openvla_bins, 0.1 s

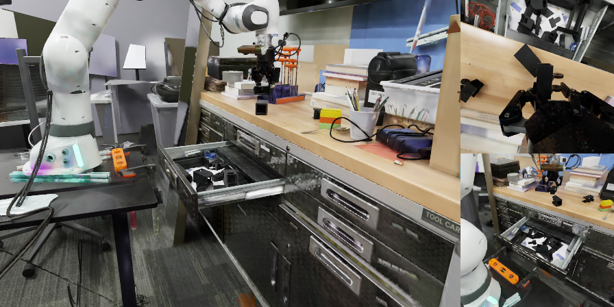R 137 -252 1338, -2 95 30, -63 -24 74, 60. Camera 257, 0 -95 -31

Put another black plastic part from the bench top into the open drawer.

124 130 120 128 122 126 61
